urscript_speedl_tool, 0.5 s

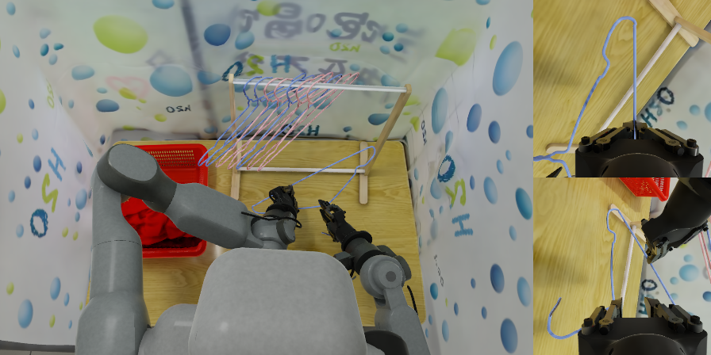R 151 1173 394, -34 60 73, -18 -80 57, 33. L 68 1191 460, 21 69 69, -55 -51 67, 4. Camera 1352, 0 93 38, 100 0 0

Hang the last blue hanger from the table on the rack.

speedl(in_tool([-0.002, -0.035, 0.005, 0.08, -0.05, -0.06]), a=5) # right
rq_move(159) # right
speedl(in_tool([0.000, 0.001, -0.001, 0.00, 0.00, 0.00]), a=5) # left
rq_move(255) # left
